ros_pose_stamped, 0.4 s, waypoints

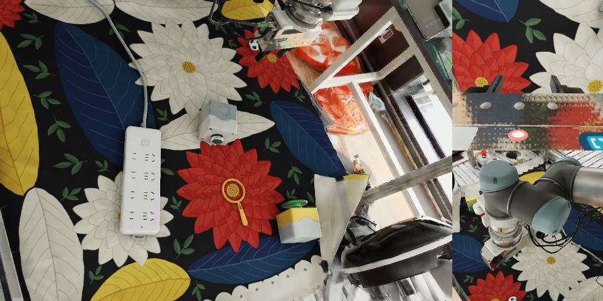R 405 240 108, 0 1 -100, 1 -100 -1, 63. Camera 799 -376 760, -24 50 -83, 39 83 39
pose: {position: {x: 0.4046, y: 0.2402, z: 0.1084}, orientation: {x: -1.000, y: -0.004, z: 0.000, w: 0.004}}
gripper: {position: 0.0625}

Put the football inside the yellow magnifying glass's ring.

pose: {position: {x: 0.3155, y: 0.2978, z: 0.0802}, orientation: {x: -1.000, y: -0.005, z: 0.001, w: 0.003}}
gripper: {position: 0.0614}
